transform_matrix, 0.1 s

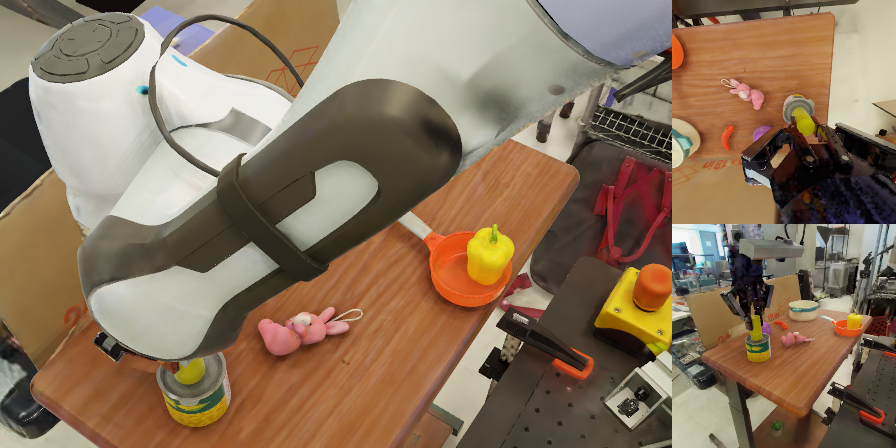R 564 166 98, -1 -1 -100, 0 100 -1, 30. Camera 218 385 743, 39 -50 -77, -79 -61 0
matrix: -1.000 0.002 -0.011 0.564 0.002 1.000 -0.008 0.166 0.011 -0.008 -1.000 0.098; gripper: 0.030

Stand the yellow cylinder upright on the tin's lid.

matrix: -1.000 -0.004 -0.006 0.561 -0.004 1.000 -0.003 0.165 0.006 -0.003 -1.000 0.098; gripper: 0.000
